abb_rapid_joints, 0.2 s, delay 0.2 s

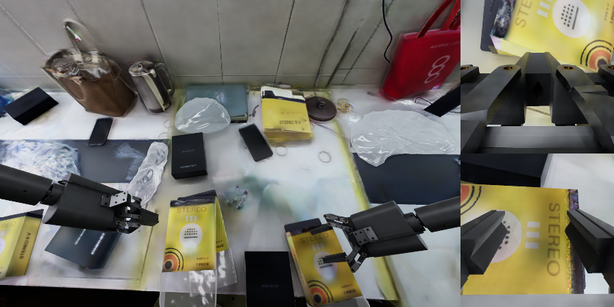R joints -67 33 62 -86 102 91 -95, 315 -331 84, -20 64 -74, 96 29 0, 56. L joints -119 -81 137 -117 -50 100 -3, 357 121 155, -5 -50 -86, -91 -33 25, 0. Camera 288 -99 635, 49 4 -87, 4 -100 -3
T_ROB_R: MoveAbsJ [-67.4,33.4,62.4,-86.2,101.6,91.2,-95.4], vmax, fine, tool0;
T_ROB_R: g_MoveTo 56.2;
T_ROB_L: MoveAbsJ [-119.3,-81.5,136.8,-116.5,-50.1,100.2,-2.6], vmax, fine, tool0;
T_ROB_L: g_MoveTo 0.0;

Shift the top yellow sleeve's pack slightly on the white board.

T_ROB_R: MoveAbsJ [-66.8,35.4,61.5,-83.6,99.8,91.8,-97.9], vmax, fine, tool0;
T_ROB_R: g_MoveTo 60.5;
